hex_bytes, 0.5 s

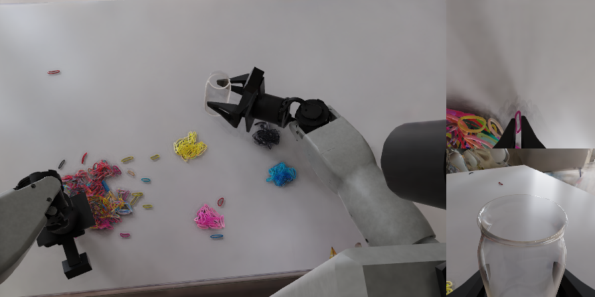R 54 881 506, -92 18 36, 36 0 93, 54. L -223 920 213, 0 100 -1, -91 0 -40, 5. Camera 938, 7 92 39, 100 -7 0

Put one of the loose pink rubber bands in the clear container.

8008008008008008007277E17AE66B80F84376CFBB
